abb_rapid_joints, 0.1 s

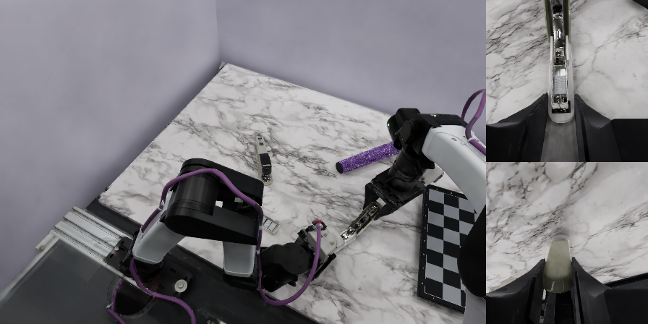R joints 26 124 106 -72 2 57, 346 -105 85, 0 -2 -100, -52 -86 2, 28. L joints -70 121 30 74 -38 -9, 235 -41 19, 83 -50 -23, -52 -85 -2, 29. Camera -111 -6 726, 54 29 -79, 47 -88 -1
T_ROB_R: MoveAbsJ [26.0,123.9,105.9,-72.2,1.5,57.2], vmax, fine, tool0;
T_ROB_R: g_MoveTo 28.4;
T_ROB_L: MoveAbsJ [-69.8,120.8,30.0,74.1,-37.5,-9.0], vmax, fine, tool0;
T_ROB_L: g_MoveTo 28.8;

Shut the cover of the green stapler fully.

T_ROB_R: MoveAbsJ [28.8,120.7,103.1,-73.1,0.8,60.0], vmax, fine, tool0;
T_ROB_R: g_MoveTo 22.3;
T_ROB_L: g_MoveTo 0.0;
